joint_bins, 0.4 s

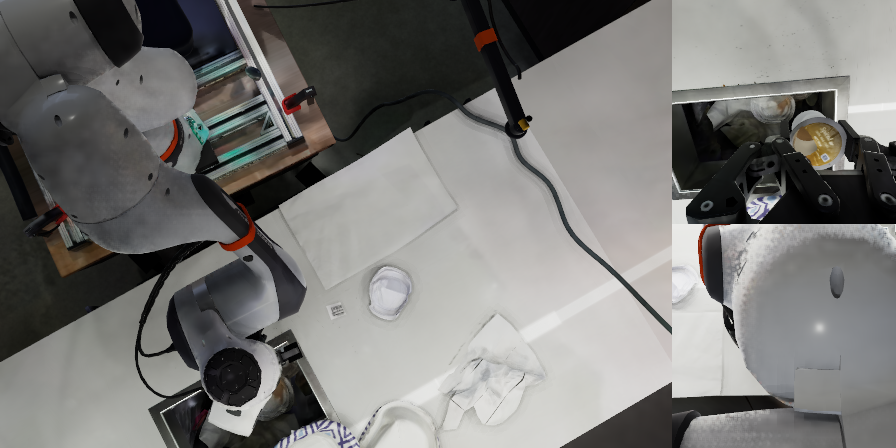R joints -8 -6 11 -149 1 146 3, 443 17 81, 3 -1 -100, 3 100 -1, 49. Camera 420 163 1265, -12 5 -99, 44 90 0

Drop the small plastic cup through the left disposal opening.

120 145 120 148 125 126 115 28
